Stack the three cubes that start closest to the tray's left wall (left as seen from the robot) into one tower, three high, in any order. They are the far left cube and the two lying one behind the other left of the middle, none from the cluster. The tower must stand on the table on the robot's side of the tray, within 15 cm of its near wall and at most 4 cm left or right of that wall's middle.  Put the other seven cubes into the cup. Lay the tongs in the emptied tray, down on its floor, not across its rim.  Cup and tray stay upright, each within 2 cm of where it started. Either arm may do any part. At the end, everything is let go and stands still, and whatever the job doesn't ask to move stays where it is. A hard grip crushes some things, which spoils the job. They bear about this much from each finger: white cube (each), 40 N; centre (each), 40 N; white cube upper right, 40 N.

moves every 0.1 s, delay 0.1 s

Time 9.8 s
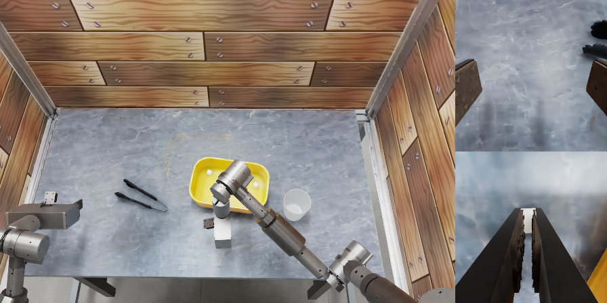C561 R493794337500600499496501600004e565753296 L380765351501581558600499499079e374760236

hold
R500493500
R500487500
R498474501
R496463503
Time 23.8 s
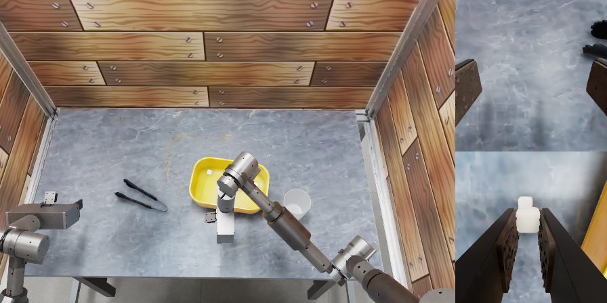C561 R493788337495600499495501600014e567752299 L380765351501581558600499499079e374760236

R500510500
R500503499
hold
hold
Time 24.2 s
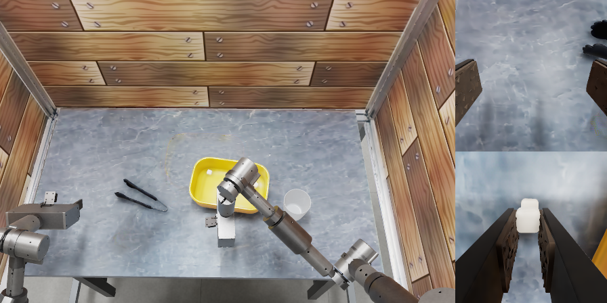C561 R493790337495600499496500600014e568753297 L380765351501581558600499499079e374760236

R500504500
R500508500
R499508501
R499507500
R500506500
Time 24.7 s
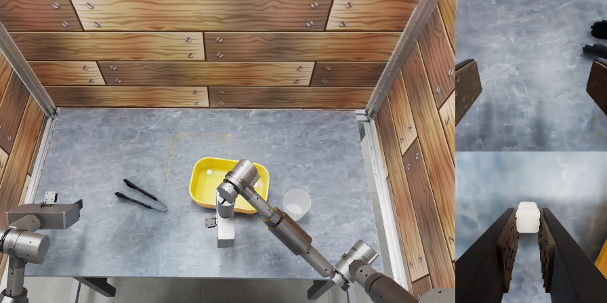C561 R493793337494600500496500600014e569754297 L380765351501581558600499499079e374760236

R500505500
R500503500499500499514
R500501500499500499513
hold
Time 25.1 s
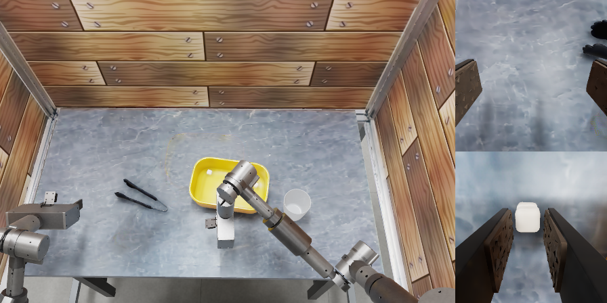C561 R493795337495600499497501600025e569754296 L380765351501581558600499499079e374760236

hold
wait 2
R501492500
R501484500
R499470507502513502500
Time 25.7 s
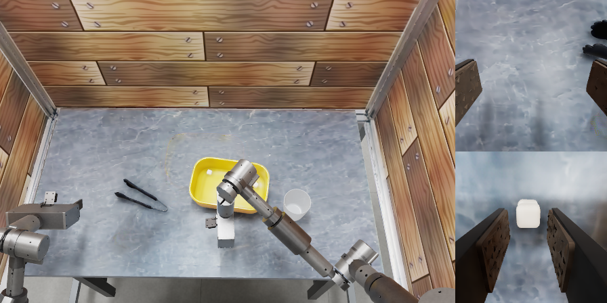C561 R494793337496600499496501600027e568753297 L380765351501581558600499499079e374760236

R497460514504526504500
R491468530506538505500
R487479542507547506500
R484490549507550506500
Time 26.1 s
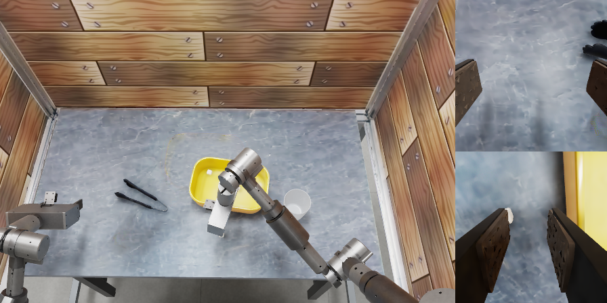C561 R491779349492599511549494587027e561750298 L380765351501581558600499499079e374760236

R482496553507550506500
R482502556508550506500
R481507558508550506500
R484515553507546506500
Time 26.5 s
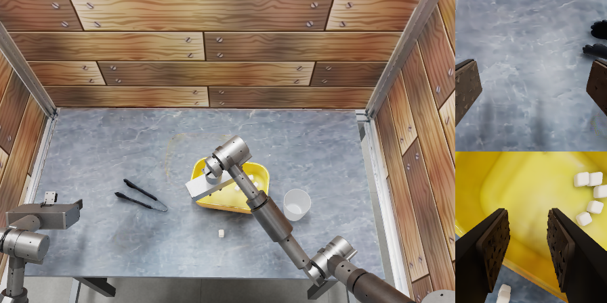C561 R485779370497597525593494536027e551745299 L380765351501581558600499499079e374760236

R487520548506542505500
R493520531504529503500e488481515
R496515516503515502500e497490510
R499508507502507501500
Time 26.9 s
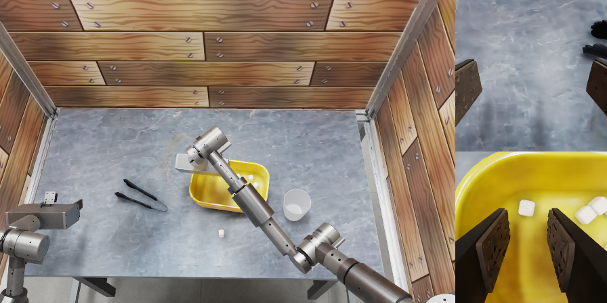C561 R481787387506594532599499484027e543737304 L380765351501581558600499499079e374760236

R500502502
hold
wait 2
R501506501
R501512503
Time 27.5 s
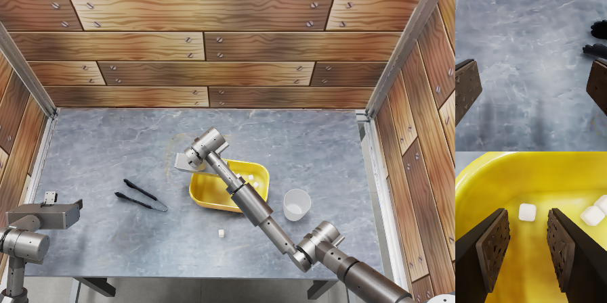C561 R480789388507594533598500480027e543736305 L380765351501581558600499499079e374760236

R501514504
R501515505
R501513504
R501511503
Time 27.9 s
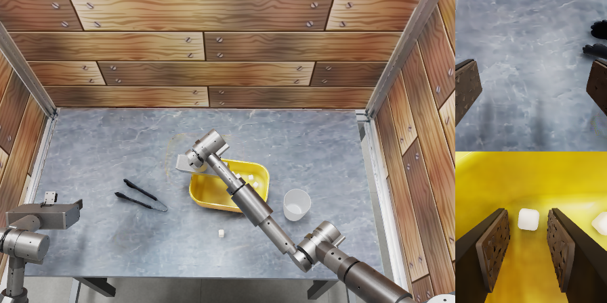C561 R481794389507594533598500480027e543736305 L380765351501581558600499499079e374760236

R500506502500500500495
R500502501500500500495
R500500500500500500492
R500500500500500500492
